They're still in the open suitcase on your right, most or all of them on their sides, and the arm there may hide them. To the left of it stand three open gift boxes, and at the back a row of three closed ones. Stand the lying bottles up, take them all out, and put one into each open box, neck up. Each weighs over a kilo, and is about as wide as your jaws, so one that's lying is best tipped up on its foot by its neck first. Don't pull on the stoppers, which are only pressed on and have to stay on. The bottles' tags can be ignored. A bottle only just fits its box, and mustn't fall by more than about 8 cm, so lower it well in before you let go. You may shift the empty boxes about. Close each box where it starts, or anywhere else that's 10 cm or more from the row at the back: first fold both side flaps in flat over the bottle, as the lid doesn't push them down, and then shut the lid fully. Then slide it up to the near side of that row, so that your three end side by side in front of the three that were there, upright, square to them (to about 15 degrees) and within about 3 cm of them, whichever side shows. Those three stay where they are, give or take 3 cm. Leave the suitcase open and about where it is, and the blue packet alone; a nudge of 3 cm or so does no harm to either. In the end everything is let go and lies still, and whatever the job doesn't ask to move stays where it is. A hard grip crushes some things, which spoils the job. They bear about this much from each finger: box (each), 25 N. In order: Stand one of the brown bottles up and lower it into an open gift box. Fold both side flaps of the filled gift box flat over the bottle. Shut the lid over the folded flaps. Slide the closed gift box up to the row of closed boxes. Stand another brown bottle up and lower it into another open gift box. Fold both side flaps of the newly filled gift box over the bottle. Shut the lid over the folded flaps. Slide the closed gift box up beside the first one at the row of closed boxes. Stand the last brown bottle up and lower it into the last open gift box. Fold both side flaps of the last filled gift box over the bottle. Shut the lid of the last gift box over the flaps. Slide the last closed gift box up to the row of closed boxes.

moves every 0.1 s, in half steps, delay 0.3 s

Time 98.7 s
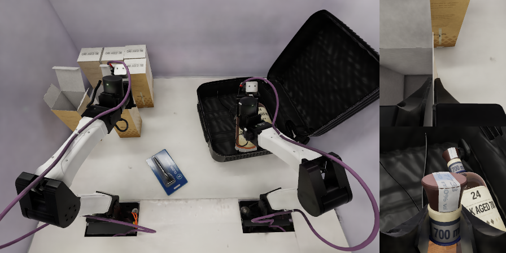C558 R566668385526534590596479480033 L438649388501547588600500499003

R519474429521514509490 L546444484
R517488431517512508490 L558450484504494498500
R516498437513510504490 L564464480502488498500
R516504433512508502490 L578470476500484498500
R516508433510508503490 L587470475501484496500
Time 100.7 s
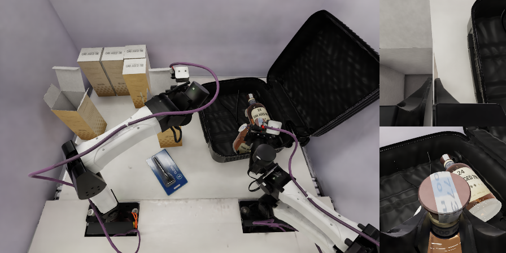C558 R567660354523504597597505476033 L492639371495550586600499506003

R504500498498502496490 L539506473507484505500
R504494499500502498490 L523514477505484507500
R504494499 L508508483507486507500
R502482502504502499490 L501508490509488505500
R501472504506502501490 L491510491509490505500
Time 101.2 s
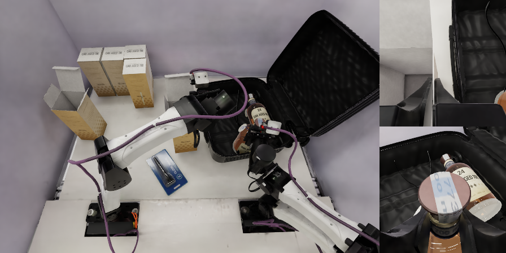C558 R567660354523504597597505477033 L506641366492551586599499510003

R499464506508502503490 L489512495509492505500
R499460506509502505490 L491510495508492503500
R497454508509502505490 L496494497512494500500
R497448510509502505490 L496480497512494498500
R496442513509502505490 L496476497512494498500
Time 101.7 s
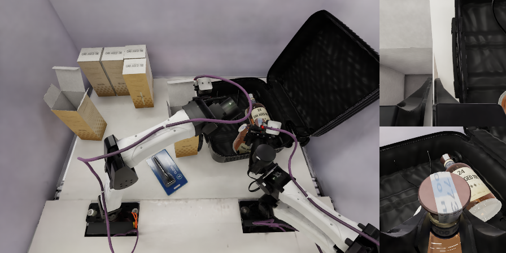C558 R567660354523504597597505477033 L507647364488552584599502513003

R496438513511502505490 L493472495512494498500
R498432512513502506490 L493472495512494498500
R499432510513502506490 L493472495512494498500
R499432508515502508490 L493474495512496498500
R499432508517502508490 L492476497508496501500
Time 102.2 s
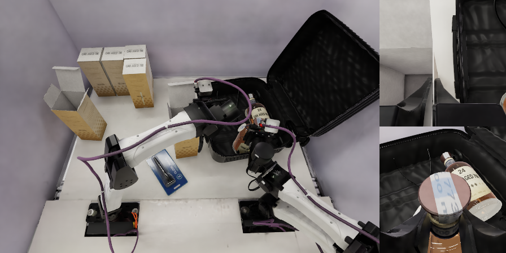C558 R566660354523506597597503477033 L507649365487552584599502514003

R499432508517502508490 L492480499506498501500
R501432508517502508490 L492486499
R501432508517502508490 L496492501
R501434508517502508490 L498496498
R499438506517500508490
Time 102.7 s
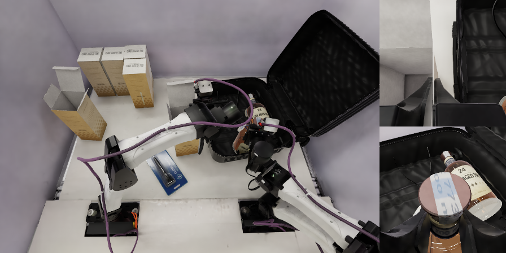C558 R566660354523508597597502477033 L507646364485548587599501516003

R499440506517500508490
R499442506519500510490
R499444506519502510490
R499446506522502513490
R497446506522502515490
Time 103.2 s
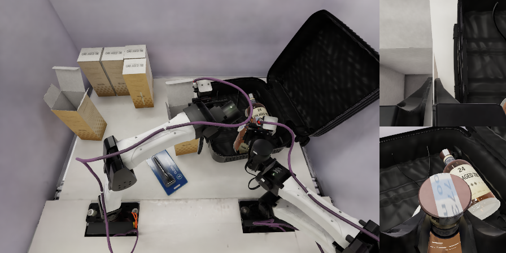C558 R566659355523510597597499477033 L506645364485547587599501516003

R497448506522502517490
R497450506522500517490
R495452507521500519490
R493452507521498519490
R489454507521498519490
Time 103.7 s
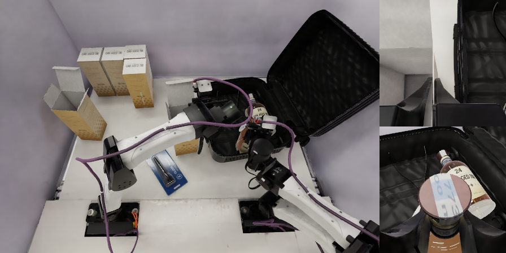C558 R567659355524510597597495476033 L506645364485547587599501516003

R489458506520496518490
R489466506518496516490
R491472505516496514490
R491476505514498512490
R491478505514498512490
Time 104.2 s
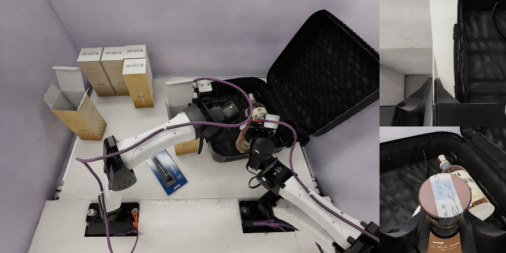C558 R567656355525507597597498475033 L506645364485547587599501516003

R491478505513498510490
R493478507513498510490
R495478507513498508490
R493478507513498508490
R493478505513498508490
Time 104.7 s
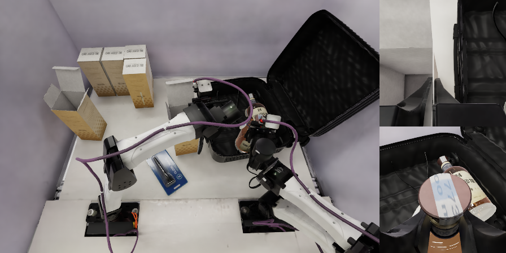C558 R567656355525507597597500475033 L506645364485547587599501516003

R493478505513498508490
R495478505511498509490
R495478505511498509490
R495478505511500509490
R497478504511500509490
R499478504511500509490
R499476504513500508490
R499476504513500508490
R497476504513500508490
R499476504513500508490
R499476504513500508490 L500508502
R499476504513500508490 L500512502
R497476504513500508490 L500522502
R497476504513500508490 L502526502
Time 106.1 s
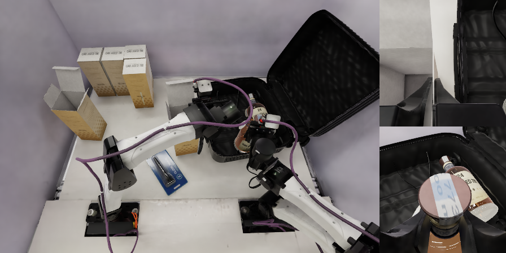C558 R567656355524507597597500476033 L506645364485547587599501516003

R497476504513500508490 L502516502501500496515
R497476504513500508490 L504504503501500494515
R497476504513500508490 L504502503501500496512
R499476504513500508490 L504502503
R499476504513500508490 L502502502
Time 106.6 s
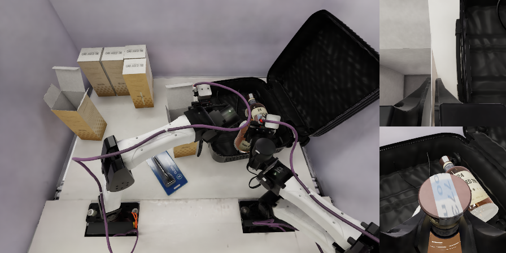C558 R566656355524507597597500476033 L506649364485548587599502516012

R497476504513500508490
R497474504513500508490
R497472504513500508490
R497464504513500508490 L502486502501498494500
R495458507513500508490 L502472502503498490500
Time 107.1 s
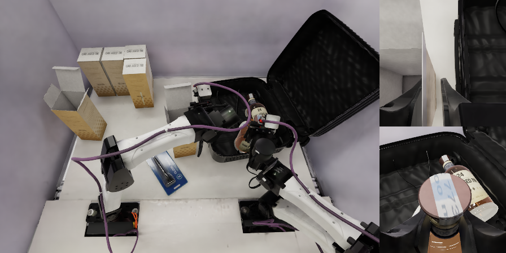C558 R567656355524507597597500476033 L506650364486547587599501516018

R493438507513500510490 L506446503508500483500
R491418509513500510490 L512420502511500476500
R489392511513500510490 L527418505513500474500
R488364516513502510490 L541430509511502474500
R488346516516502514490 L547452508510502481500
R488344514516500514490 L553474507506504487500
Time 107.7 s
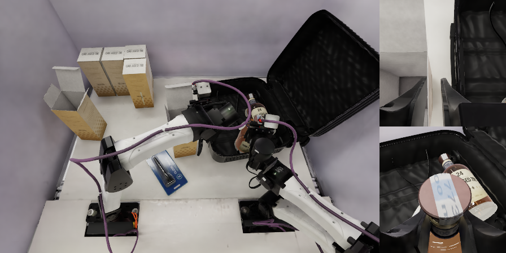C558 R566656355524509597597498476033 L507645364489546588599495515018

R489356509514500512490 L541472505507504489500
R491370507509500511490 L526464501509504489500
R484378504507500509490 L497460480516508500500
R480378503507498509490 L479454460523514509500
R469372498507496509490 L458450443531518518500
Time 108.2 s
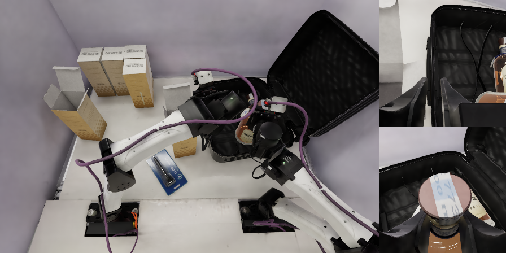C558 R564636358524507597597501476033 L513632365496541591597480513018

R465368494509496511490 L452436442537518521500
R477390493509498511490 L467444466532510514500
R476394489512500513490 L471456476530510514500
R476400487507500509490 L473472477526512517500
R476408487505502507490 L473488477523514519500
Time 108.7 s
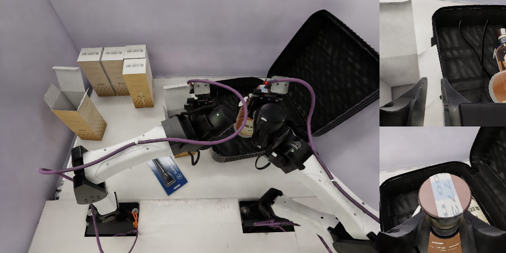C558 R559622360520510597598499480033 L509629356505533594599487499018

R470398488507498509490 L468472474522518511500
R470392486509498511490 L464462474523522505500
R478400485509500509490 L467472478519522504500
R474398483507500509490 L469476476518530502500
R472400484507500509490 L471478476516538498500
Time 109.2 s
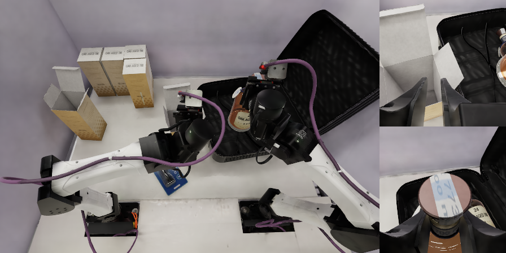C558 R549608359514510599599499486033 L500623348514519597599497486018

R480414484505502507490 L481490480512536500500
R474418485505500507490 L475484479512542498500
R470426484505500507490 L471484480514546496500
R460434485502500504490 L459496477514552500500
R452442488503498506490 L452492472514558498500
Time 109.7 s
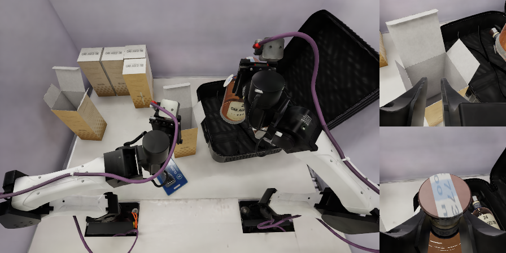C558 R540593359508509599600501492033 L489619342530509595595498470018

R450458490503496508490 L457486465514562498500
R453472492503496508490 L465498460514566502500
R455478492503496506490 L474512455511570509500
R453476492503496506490 L482522452509576511500
R453470492505496509490 L483522446507580511500
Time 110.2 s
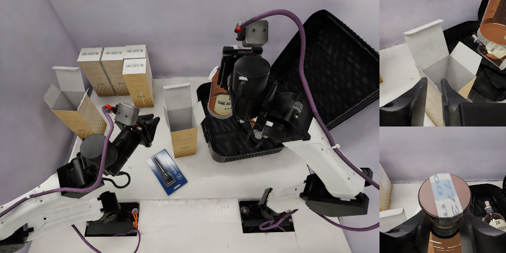C558 R526586358501509600600500499033 L472613338552495585585495448018

R453466492507496511490 L484518436507588507500
R454464490508496513490 L498514438503578506500
R453458492508496513490 L510508440500568502500
R457454492508496515490 L521498443502558502500
R464452490508498515490 L532496451500548502500
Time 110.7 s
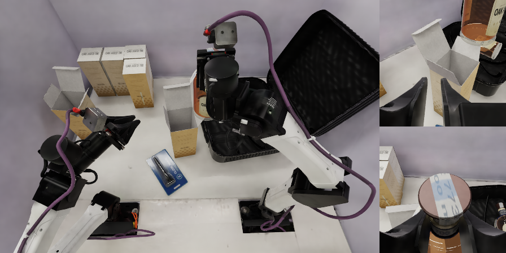C558 R512588359493512599600497507033 L460614336569490572572502431018

R476458489508498513490 L532498466498536500500
R496458488508500513490 L518500486496522501500
R505460489507502511490 L510502497494514499500
R507456489508502513490 L506504503494508499500
R503454490508500515490 L503504508494504499500
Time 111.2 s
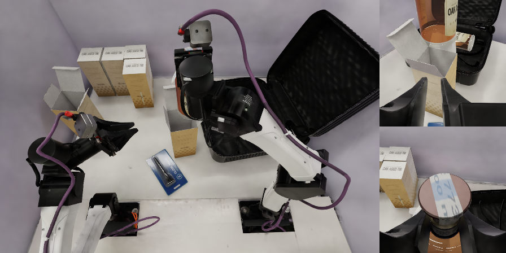C558 R499588360488511599599498512033 L461613329583489554555505417018

R500454488508500513490 L500506512494500499500
R500454488508500513490 L497504510
R500454488508498513490 L497502506
R502456486506498513490
R508456487506500511490
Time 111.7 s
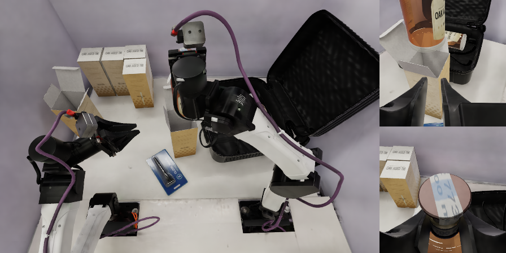C558 R496588360487511599599499513033 L463614328586490550550503413018

R514454486506500511490
R518458486506500511490
R524462483505502509490
R524462483505502509490
R524460483505502509490
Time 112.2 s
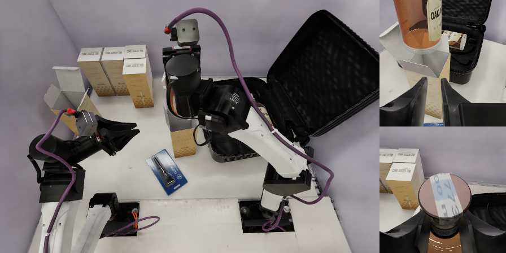C558 R493588361486510598599500514033 L462614329586490550550502414018

R524462485505502509490
R525464489505502509490
R521474493505504507490
R520480495503504506490
R518482496503502506490
R516482496503502506490
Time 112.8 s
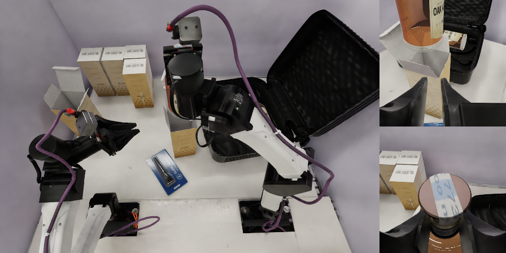C558 R493585359485509598599502515033 L462614329586490550550502414018

R514484496503500506490
R510488497
R502494500
R494504503
R485512506
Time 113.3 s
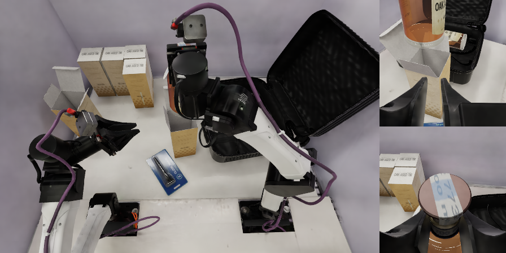C558 R496583358486508599599503514033 L462614329586490550551502414018

R479514509
R479514507
R472522506495490495490
R464532505491484491490
R461512511494482499490
R460490515497484510490
R464484517500488516490
